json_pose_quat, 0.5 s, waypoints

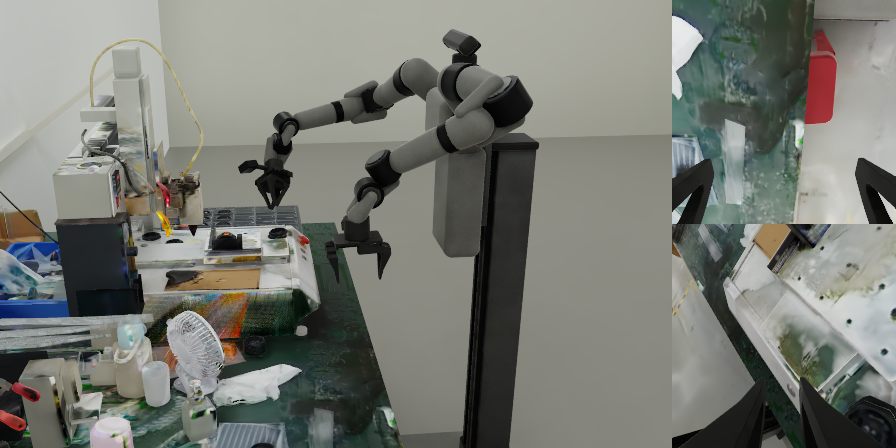R 459 -186 267, 4 76 -65, 59 -54 -60, 21. L 281 317 263, -4 2 -100, -100 -3 4, 89. Camera 472 1804 931, -9 -94 -34, -100 9 0
{"right": {"position": [0.459, -0.186, 0.267], "rotation": [0.392, -0.865, -0.277, -0.148], "gripper": 0.021}, "left": {"position": [0.281, 0.317, 0.263], "rotation": [0.009, 0.718, -0.695, -0.022], "gripper": 0.089}}

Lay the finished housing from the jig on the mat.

{"right": {"position": [0.494, -0.156, 0.259], "rotation": [0.490, -0.845, -0.112, -0.183], "gripper": 0.022}, "left": {"position": [0.282, 0.337, 0.278], "rotation": [0.009, 0.719, -0.695, -0.018]}}
